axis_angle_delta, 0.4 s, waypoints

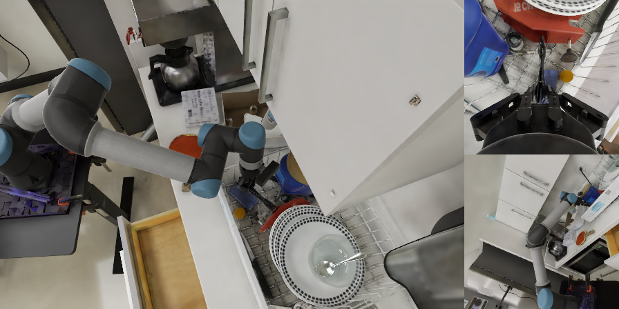R 823 -134 77, 0 -17 -99, -69 -72 12, 27. Camera 730 -513 1076, 4 45 -89, 100 -7 0

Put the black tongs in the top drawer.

position: -1.3 -1.3 12.9; rotation: 0.45 -0.89 0.02 13.6; gripper: 0.0
